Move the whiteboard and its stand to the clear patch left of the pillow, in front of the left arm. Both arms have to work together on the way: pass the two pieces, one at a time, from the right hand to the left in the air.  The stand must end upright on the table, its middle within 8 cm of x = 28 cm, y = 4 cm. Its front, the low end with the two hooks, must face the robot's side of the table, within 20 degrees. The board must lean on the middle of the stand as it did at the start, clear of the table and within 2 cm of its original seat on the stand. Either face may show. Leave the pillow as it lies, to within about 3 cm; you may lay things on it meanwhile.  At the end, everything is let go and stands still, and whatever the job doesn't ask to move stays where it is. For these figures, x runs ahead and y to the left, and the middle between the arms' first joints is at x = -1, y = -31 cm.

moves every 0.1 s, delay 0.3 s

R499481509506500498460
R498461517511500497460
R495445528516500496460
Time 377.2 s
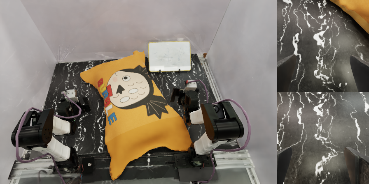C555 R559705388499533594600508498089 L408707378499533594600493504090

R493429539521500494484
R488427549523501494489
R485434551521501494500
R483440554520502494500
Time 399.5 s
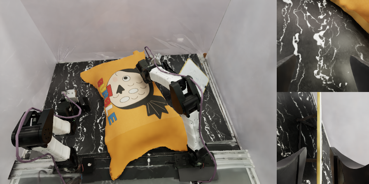C555 R551682405580525554546417470039 L408707378499533594600493504090

R511510492498502504500
R512510492498502504500
R513511491497503503500
R513509492498503504500
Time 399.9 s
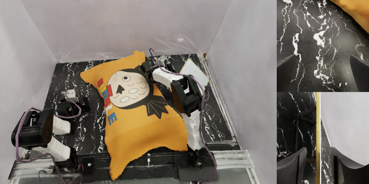C555 R555685403582527550545416471039 L408707378499533594600493504090

R512508493499503504500
R511508492498502503500
R509507492498502503500
R507506493498501503500
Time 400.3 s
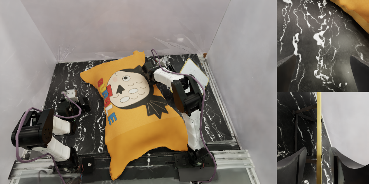C555 R558687402583528548546416471039 L408707378499533594600493504090

R505504495499501503500
R505503495499501503500
R505503495
R505503495
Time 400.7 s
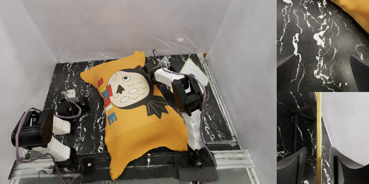C555 R559688402583529547546416471039 L408707378499533594600493504090

R505502495
R504500496
R501497498
R501496499
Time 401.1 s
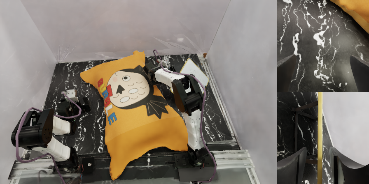C555 R559689402583530546546416471039 L408707378499533594600493504090

R500496500
R500497500
hold
hold
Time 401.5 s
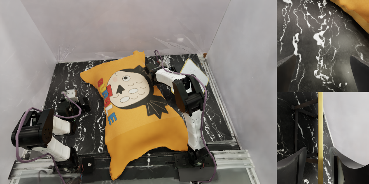C555 R560690401583532545547416472039 L408707378499533594600493504090

hold
R499500500500499499460
R499500500500499499460
R499499500500499499473
R499499501500500500495
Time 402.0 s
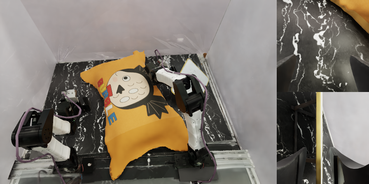C555 R561689401583532545548417472033 L408707378499533594600493504090

R499499502500500500495
R499499502500500500495
R499499502
R499499501
R493495504501499499495
R487490507
R482486509
R479484510501498498495
R479488507500498496495
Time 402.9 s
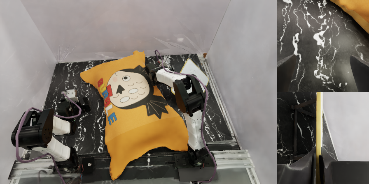C555 R561690400583532545548417472006 L408707378499533594600493504090

R482490504498498495495
R487485501498498494495
R492479498498498494495
R495472494498497493495
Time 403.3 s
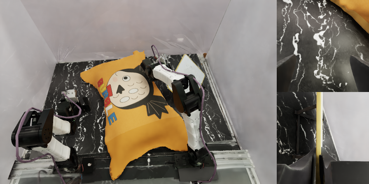C555 R555684403581533548551419470006 L408707378499533594600493504090

R497465492499496493495
R495454490500493492495
R494443488501489491495
R490435483502484488495
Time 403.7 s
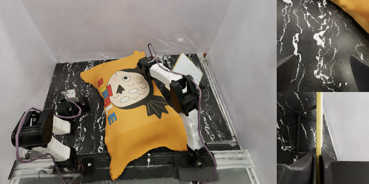C555 R551681403580533550551418473006 L408707378499533594600493504090

R487436481502481486495
R478447481502479484495
R470457483503480484495
R472469487503485485495
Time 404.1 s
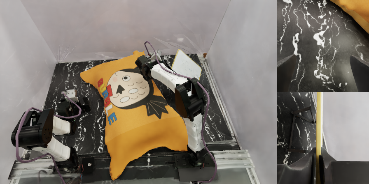C555 R548670399574532559552417480006 L408707378499533594600493504090

R470478486504487486495
R470483484504489487495
R469485480505489488495
R466483478506489489495
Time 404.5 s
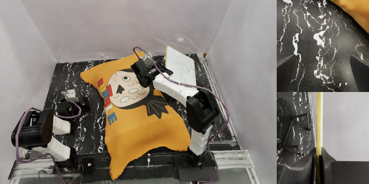C555 R538660393560526575548413492006 L408707378499533594600493504090

R465484476506489490495
R468484477506491491495
R468487476506491491495
R468490476506491491495
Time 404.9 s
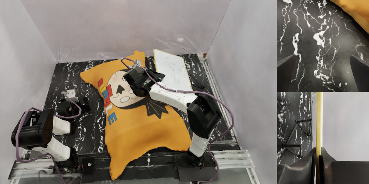C555 R528660388550523584541409500006 L408707378499533594600493504090

R470492476506492492495
R469493476506492492495
R468494476506492493495
R470496477506493493495
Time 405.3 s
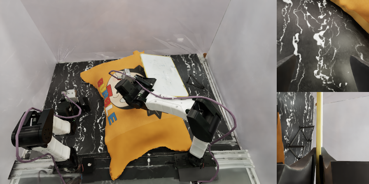C555 R514660380536518592533406506006 L408707378499533594600493504090

R468500477505493494495
R467504478505493494495
R468508479504494493495
R466515479503493492495
